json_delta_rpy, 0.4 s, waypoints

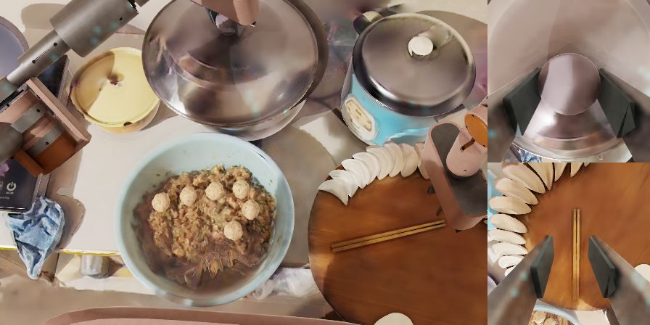R 369 -323 258, 5 -17 -98, -96 -28 0, 32. L 645 58 352, 22 -12 -97, -47 -89 1, 44. Camera 60 -11 1066, 40 3 -91, 7 -100 0

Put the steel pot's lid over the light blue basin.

{"right": {"position": {"x": -1.6, "y": 2.2, "z": -1.3}, "rotation": {"roll": 0.0, "pitch": 0.0, "yaw": 0.3}}, "left": {"position": {"x": -142.4, "y": 15.1, "z": 0.1}, "rotation": {"roll": -0.3, "pitch": -0.4, "yaw": -0.4}, "grip": 0.00}}
